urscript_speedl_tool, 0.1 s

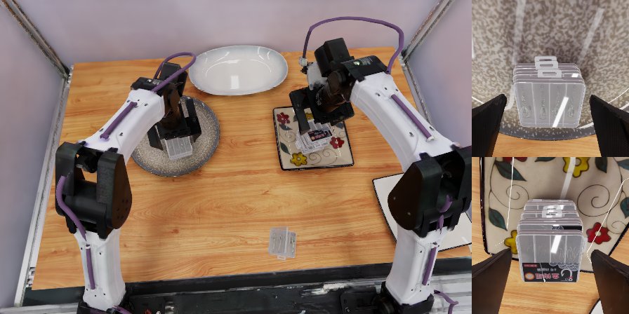R 218 691 400, -9 96 26, 95 1 31, 87. L -162 754 383, -8 97 21, 96 1 29, 86. Camera 795, 0 91 40, 100 0 0

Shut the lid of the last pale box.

speedl(in_tool([-0.045, -0.040, -0.094, 0.19, 0.08, 0.06]), a=5) # right
rq_move(0) # right
speedl(in_tool([-0.050, 0.052, -0.109, -0.15, -0.04, 0.02]), a=5) # left
rq_move(1) # left
